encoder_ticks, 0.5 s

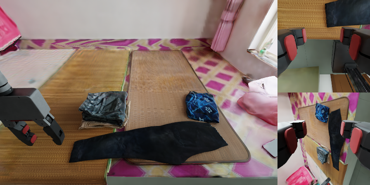R joints 157 30 121 116 143 -112 -47, 258 -494 505, 77 3 -63, -64 2 -77, 106. L joints -149 -61 127 -113 -72 132 -66, 464 426 246, 2 -1 -100, -1 -100 1, 106. Torso joints 513. Base. Head 0 39. Camera 133 0 796, 78 0 -63, 1 -100 0
3835,2389,3429,3364,3680,772,1509,106,356,1350,3491,766,1228,3545,1301,106,513,0,0,2048,2048,2494

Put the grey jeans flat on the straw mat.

3835,2389,3429,3364,3680,772,1509,106,356,1350,3491,766,1228,3545,1301,106,513,22,12,2048,2048,2494
